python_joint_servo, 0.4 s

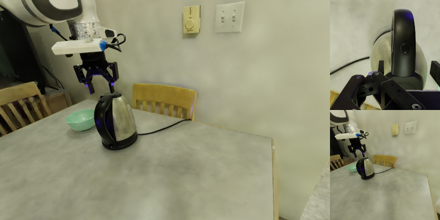R joints 12 20 -12 -100 5 120 -29, 647 11 253, 0 0 -100, -43 90 0, 71. Camera 278 -465 443, 77 46 -45, 48 -87 -7
arm.servo_j([0.207, 0.344, -0.213, -1.745, 0.079, 2.103, -0.514])
arm.gripper.move(0.071)

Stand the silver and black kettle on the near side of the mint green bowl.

arm.servo_j([0.205, 0.344, -0.210, -1.755, 0.079, 2.113, -0.518])
